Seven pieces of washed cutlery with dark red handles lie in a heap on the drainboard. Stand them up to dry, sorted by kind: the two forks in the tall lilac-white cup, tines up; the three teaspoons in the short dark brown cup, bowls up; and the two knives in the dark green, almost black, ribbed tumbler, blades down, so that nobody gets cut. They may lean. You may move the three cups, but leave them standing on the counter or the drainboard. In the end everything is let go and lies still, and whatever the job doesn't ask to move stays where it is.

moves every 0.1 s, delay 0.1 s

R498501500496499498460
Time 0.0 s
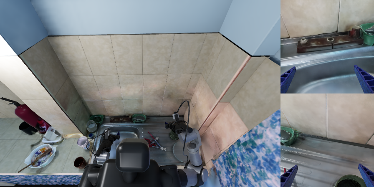C545 R564731394481557580597500524097e591730300 L430768392516529594599500483103e414759262

R496503499492498496460
R490507499484496492460
R486511498478495490460e518443535
R478515499474494489469e509437543
R475524498471494488485
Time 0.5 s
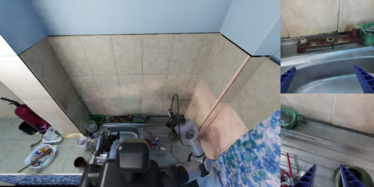C545 R557737392485581556595496531031e591716313 L430768392516529594599500483103e414759262

R467529497471492488500
R461533497471492490500e460471555
R459539496470491491500e454470549
R463543497471492490500
R479526498483496494500
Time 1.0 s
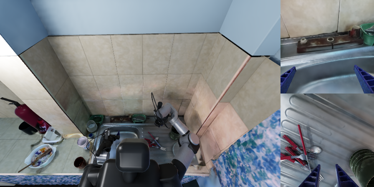C545 R537756390498600504588500548028e576701336 L430768392516529594599500483103e414759262

R496506500495500498500
R502499501
hold
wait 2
R492504496500498500500
R484508493500496500500
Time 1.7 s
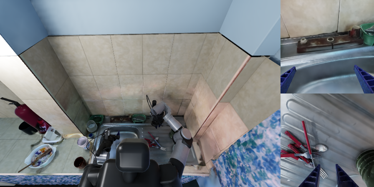C545 R536758390499600500587500549028e568701342 L430768392516529594599500483103e414759262

R468521487500492500500
R458530482500490500500e490506504
R473520487500493500500e494500503
R495504497
hold
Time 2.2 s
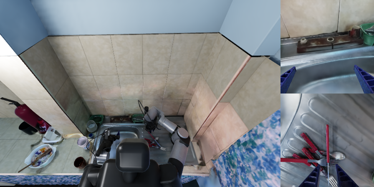C545 R523767384499600500581501558028e565703343 L430768392516529594599500483103e414759262

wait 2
R500505501
R499509502
R498519502
R496526503e495499502
R497531502e495499503
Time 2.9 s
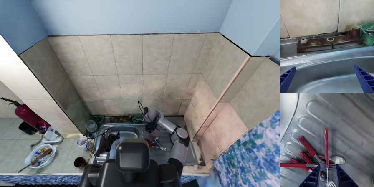C545 R521775385499600501581501558028e564705343 L430768392516529594599500483103e414759262

R500530504499501498500
R499526502
R499522500
R501517499
R501514498
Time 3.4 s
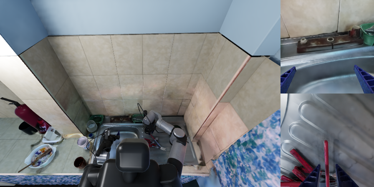C545 R521785386500600500582500557028e562707343 L430768392516529594599500483103e414759262

R500508499500500500473
R499503500500500500473
R498501500500500501487e500495501
R499501500500500501494e500495501
R501500501500500499494
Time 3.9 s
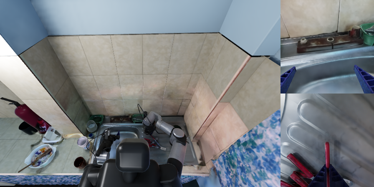C545 R521787386500600500582500557007e562708343 L430768392516529594599500483103e414759262

R500501500500500500494
hold
hold
hold
hold
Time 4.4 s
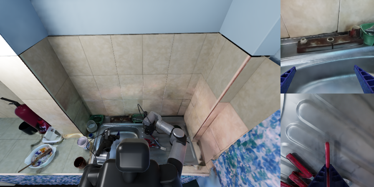C545 R521787386500600500582500557007e562707343 L430768392516529594599500483103e414759262

hold
hold
hold
R500497500
R500494500
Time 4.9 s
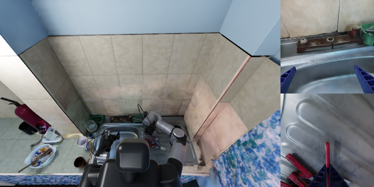C545 R521787386500600500582500557007e562706343 L430768392516529594599500483103e414759262

R501483501501501499494
R503473501502502498494
R509461503506507497494
R516453504510512495494
R525448505514515493494
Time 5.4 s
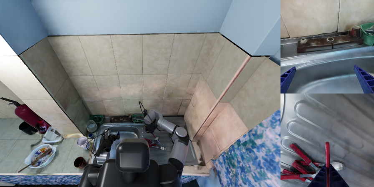C545 R527769387507599510589489543007e568697341 L430768392516529594599500483103e414759262

R531446505517517492494e523462489
R536448506520518492494e525460485
R539451506522517492494
R543455505523516492494
R543457506524516493494
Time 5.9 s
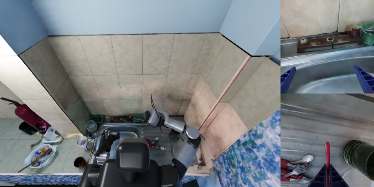C545 R546745390527589538595468506007e579683334 L430768392516529594599500483103e414759262

R543461506526516494494
R544463505527515495494e521479472
R544468504527513497494e522482469
R544471505528512498494
R542477503528512500494
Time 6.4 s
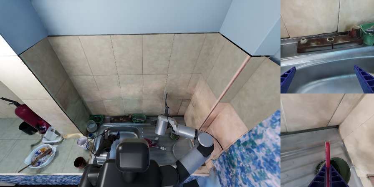C545 R570726395547558566588472462007e591675320 L430768392516529594599500483103e414759262

R541481502528511501494
R538486502527509503494
R536490502527508504494
R520496500515505502494
R505504497
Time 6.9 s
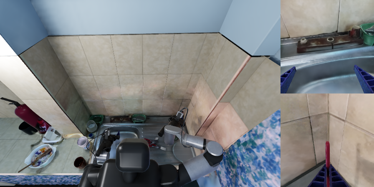C545 R588718396557527577581499441007e598676309 L430768392516529594599500483103e414759262

hold
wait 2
R501503500499502501494
R503507499498504502494
R505513499497507504494
R506519498496508505494
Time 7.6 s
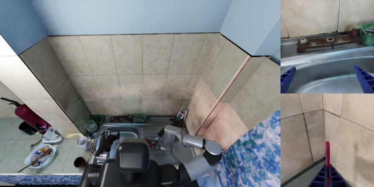C545 R590722395561533572576500435007e597678311 L430768392516529594599500483103e414759262

R504526498497507504494
R503533497497505503494
R502540496497502501494
R501541496
R499541496
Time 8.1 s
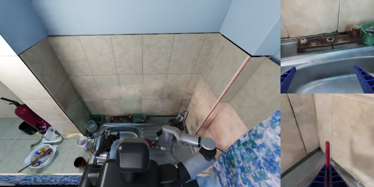C545 R590740394564537567572501431007e596685316 L430768392516529594599500483103e414759262

R499537496
R500531497
R500528497
R500517498500501500514
R501508498500501500511
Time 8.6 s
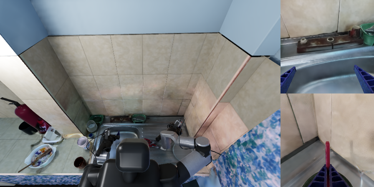C545 R590753393564537567572500431009e595692319 L430768392516529594599500483103e414759262

R501501500500500500508
hold
hold
hold
R497497497
R494494494
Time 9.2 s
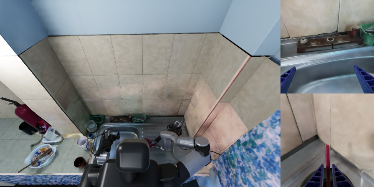C545 R590753392565537567572500430017e594692319 L430768392516529594599500483103e414759262

R488487489
R484482485
R475479482499500504510
R468478481497501507510
R454479481493501513506
